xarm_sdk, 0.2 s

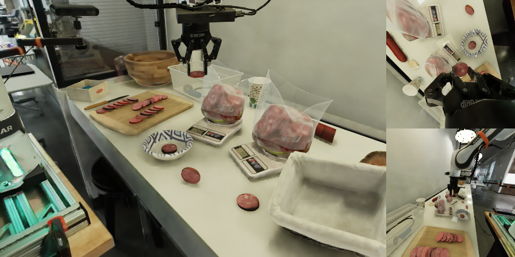R 497 -141 222, 2 2 -100, -82 57 -1, 46. Camera 1 -667 416, 59 66 -47, 73 -68 -3
arm.set_servo_cartesian([497.2, -141.1, 222.0, -179.5, 1.5, -124.4])
arm.set_gripper_position(441)

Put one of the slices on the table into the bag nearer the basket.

arm.set_servo_cartesian([520.7, -230.6, 254.9, -180.0, -0.1, -134.8])
arm.set_gripper_position(51)
